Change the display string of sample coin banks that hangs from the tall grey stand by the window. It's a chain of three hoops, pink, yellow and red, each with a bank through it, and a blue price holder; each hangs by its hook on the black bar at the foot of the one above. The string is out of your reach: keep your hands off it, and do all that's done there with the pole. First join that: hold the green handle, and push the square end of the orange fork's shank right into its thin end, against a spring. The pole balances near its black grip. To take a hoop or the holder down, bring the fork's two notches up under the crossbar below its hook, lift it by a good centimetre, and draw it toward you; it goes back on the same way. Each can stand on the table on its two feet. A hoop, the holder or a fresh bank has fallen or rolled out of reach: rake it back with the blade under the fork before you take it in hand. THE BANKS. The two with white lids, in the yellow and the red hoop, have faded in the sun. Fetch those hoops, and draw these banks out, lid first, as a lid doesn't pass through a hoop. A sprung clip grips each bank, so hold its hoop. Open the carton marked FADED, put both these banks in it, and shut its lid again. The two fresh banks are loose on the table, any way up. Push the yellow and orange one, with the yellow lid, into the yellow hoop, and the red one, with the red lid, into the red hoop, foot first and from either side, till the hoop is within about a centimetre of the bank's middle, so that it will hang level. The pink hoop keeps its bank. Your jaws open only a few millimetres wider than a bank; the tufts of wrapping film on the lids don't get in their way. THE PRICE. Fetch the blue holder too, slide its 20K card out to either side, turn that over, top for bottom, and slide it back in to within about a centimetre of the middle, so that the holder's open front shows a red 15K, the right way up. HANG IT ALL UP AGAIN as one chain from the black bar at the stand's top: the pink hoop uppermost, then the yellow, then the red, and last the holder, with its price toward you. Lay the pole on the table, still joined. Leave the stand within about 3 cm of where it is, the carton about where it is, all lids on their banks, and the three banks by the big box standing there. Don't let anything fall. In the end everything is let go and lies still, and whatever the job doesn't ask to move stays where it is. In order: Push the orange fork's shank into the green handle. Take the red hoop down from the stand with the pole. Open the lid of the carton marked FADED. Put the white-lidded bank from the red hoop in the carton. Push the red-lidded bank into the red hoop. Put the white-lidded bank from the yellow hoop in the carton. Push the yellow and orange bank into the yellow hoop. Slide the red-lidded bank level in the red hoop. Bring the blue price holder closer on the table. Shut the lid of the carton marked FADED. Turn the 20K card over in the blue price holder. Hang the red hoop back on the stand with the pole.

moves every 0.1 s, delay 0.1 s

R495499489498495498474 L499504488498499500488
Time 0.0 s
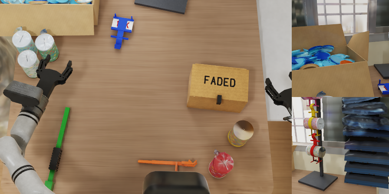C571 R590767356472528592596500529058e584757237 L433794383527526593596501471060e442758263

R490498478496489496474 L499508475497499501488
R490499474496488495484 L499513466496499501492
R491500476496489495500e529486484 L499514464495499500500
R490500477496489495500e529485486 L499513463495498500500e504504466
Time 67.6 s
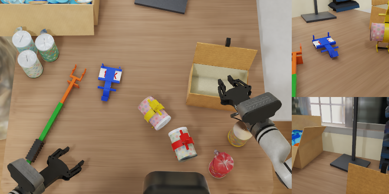C571 R554773357466544583593501537023e612742245 L449818313560550562573498432056e403731233

L524501502501504499500
L531502502501506499500
L540501502502508498500
L525500502501504499500
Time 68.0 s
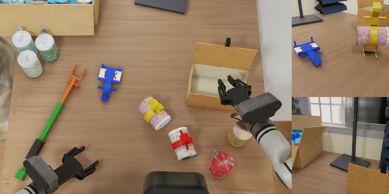C571 R554773357466544583593501537023e612742245 L460818314565548558567498426056e404733235

L525501501501504499500
L531501502501506499500
L539501502502508498500
L525499502501505498500e507510505
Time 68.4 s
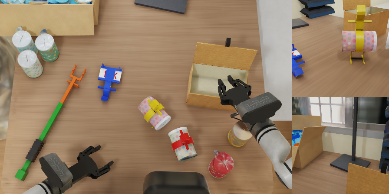C571 R554773357466544583593501537023e612742245 L473819315571546553561498421056e407737239

L525501501501505499500
L531502502502507499500
L541500502502508498500
L525500502501505498500
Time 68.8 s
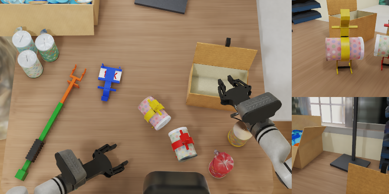C571 R554773357466544583593501537023e612742245 L485819315576544548554499416056e409741243

L525500502501505498500
L530502502501507499500
L540501502502509498500
L525501502501505499500
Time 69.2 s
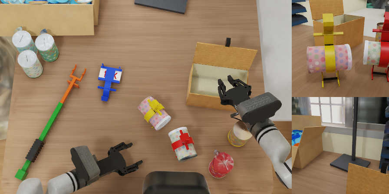C571 R554773357466544583593501537023e612742245 L496820316581542542546499411056e413745249

L525500502501505498500
L527502502501506498500
L530501501502506498500
L525500500501505499500
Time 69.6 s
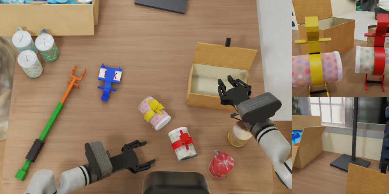C571 R554773357466544583593501537023e612742245 L504820317584539537541499409056e416747255

L518501500500504499500
L514501502501503499500
L512501500501503499500
L512499499501503499500
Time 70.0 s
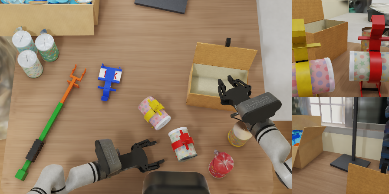C571 R554773357466544583593501537023e612742245 L511821317586538533536500407056e420749259

L510500500
L509501500500502500500
L508501500500502500500
L508501500501502500500e507504502
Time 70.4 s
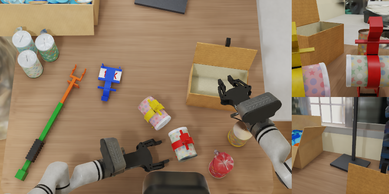C571 R554773357466544583593501537023e612742245 L513821317587538532534500406056e422750260

L507500499e506504499
L504500499
hold
hold
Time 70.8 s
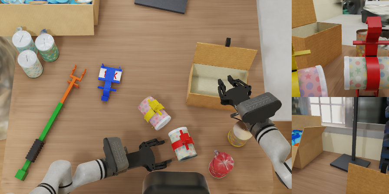C571 R554773357466544583593501537023e612742245 L515821317587538531533500406056e424751261

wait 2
L507503502
L514507504
L519507506
L519506506
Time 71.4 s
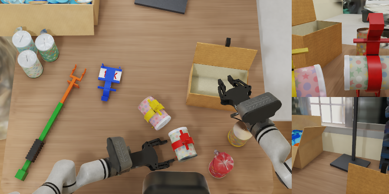C571 R554773357466544583593501537023e612742245 L519824318587538531533500406056e427752262

L513503504
L511503503
L509504504
L511503503
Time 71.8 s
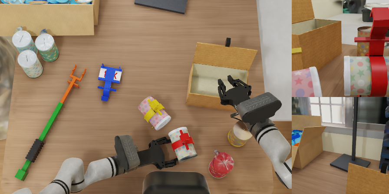C571 R554773357466544583593501537023e612742245 L523826320587538531533500406056e431754264

L509501503
L508501503
L507502503
L507502502
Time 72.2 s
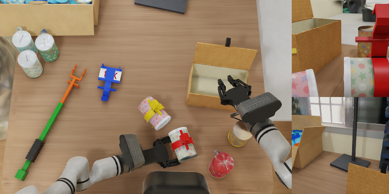C571 R554773357466544583593501537023e612742245 L527827321587538531533500406056e435755266

L507501502
L505500502500501499460
L502500501500501499460
L501499501500500500460
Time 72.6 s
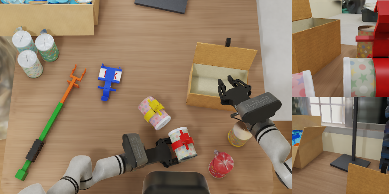C571 R554773357466544583593501537023e612742245 L528827321588537530532500405041e437755266

L501499500500500500460
L500500500500500500460
L499501500500500500460
hold
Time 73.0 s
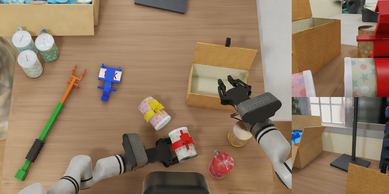C571 R554773357466544583593501537023e612742245 L528827321588537530532500405041e437755267

hold
hold
hold
R498499499495499500540 L500495500
R495497498489498501540 L500491500
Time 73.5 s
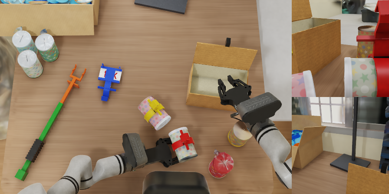C571 R553773357465549580593504538045e615739250 L529825322588537530533500405041e434755266

R492492497485496501527 L498483499
R491492495483495501508 L496476500501501502490
R491489492482495501500 L496473501506503505490
R492488490482496501500 L494477503510505508490
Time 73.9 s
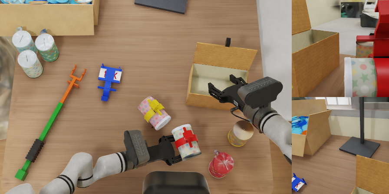C571 R549770354459566563590517540062e621726265 L530815321588538529530505405041e427751268

R493485487482496501500 L495479503513507509490
R493484484482496501500 L495481505515508510490
R493482481482496501500 L496481505515509510490
R493482478482496501500e497465524 L496480507515509509490
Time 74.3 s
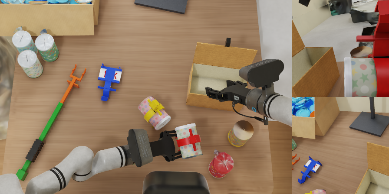C571 R547765346455579542587530538062e622712278 L530806323586542527516527405041e420743274

R493483477482496501500 L496481509515508510490
R493484476481496501500 L496482509515508510490
R492486475481496501500 L495480512515509510490
R491487476482496501500 L494481514515508510490
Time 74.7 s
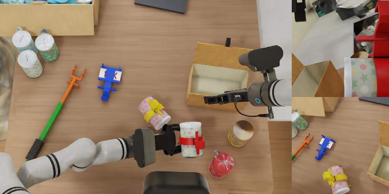C571 R544759337452586517585542532062e619703287 L529798326584548526500547412041e416732285

R490491476481496501500 L495479514516509509490
R489493477481496501500 L495480513516509509490
R488495477481496502500 L494480514516508510490
R489497478481497502500 L495479514515509510490
